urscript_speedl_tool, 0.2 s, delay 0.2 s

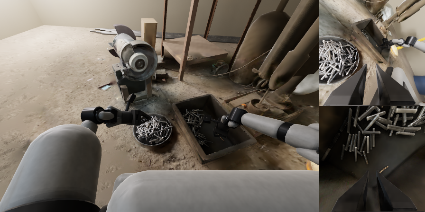R 330 664 412, -8 99 11, 49 -6 87, 20. L -58 501 401, 83 45 33, 56 -68 -48, 23. Base. Camera 748, 0 72 69, 100 0 0

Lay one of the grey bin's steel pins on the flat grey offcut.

speedl(in_tool([0.015, -0.003, 0.017, 0.04, -0.03, -0.27]), a=5) # right
rq_move(196) # right
speedl(in_tool([0.000, 0.000, 0.000, 0.00, 0.00, 0.00]), a=5) # left
rq_move(188) # left
set_base([0.000, 0.000, 0.00])
